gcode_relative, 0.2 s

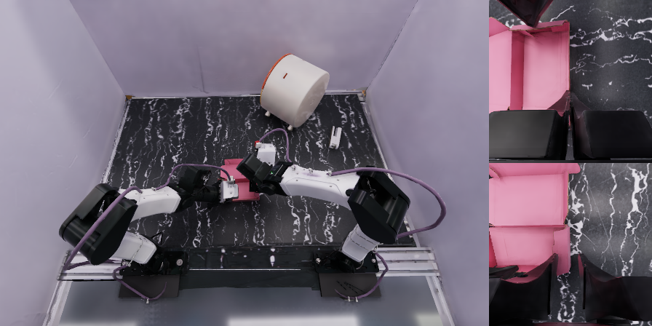R 258 -39 63, 60 5 -80, 3 -100 -4, 32. L 208 70 28, 11 -81 -58, -99 -4 -13, 1. Camera -127 16 856, 51 0 -86, -1 -100 0

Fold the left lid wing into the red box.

T1 G91 G1 X10.6 Y1.6 Z1.4 A-1.0 B1.3 C0.2 S32.2
T2 G91 G1 X0.0 Y0.0 Z0.0 A0.0 B0.0 C0.0 S0.0
